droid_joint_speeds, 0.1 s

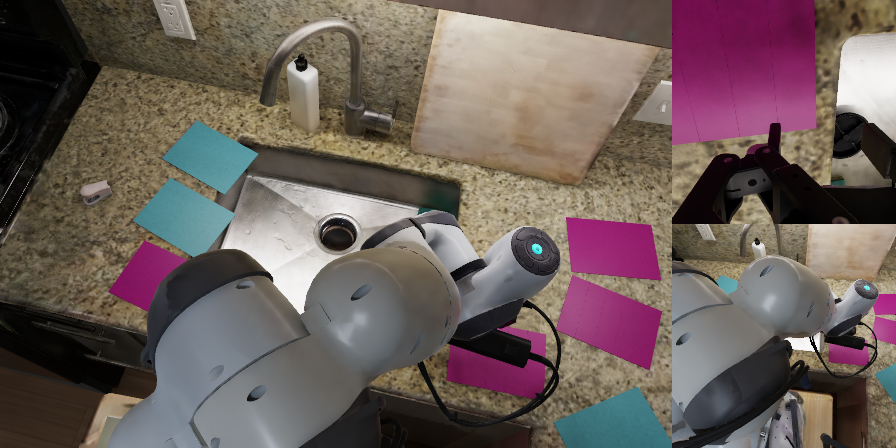R joints -62 7 13 -139 7 144 -44, 332 -357 49, 5 7 -100, 17 98 8, 60. Camera -3 -165 1023, 46 5 -89, 12 -99 0

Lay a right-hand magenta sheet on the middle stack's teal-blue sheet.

[-0.61, 0.14, 0.28, 0.13, -0.51, 0.11, -0.03, 0.25]
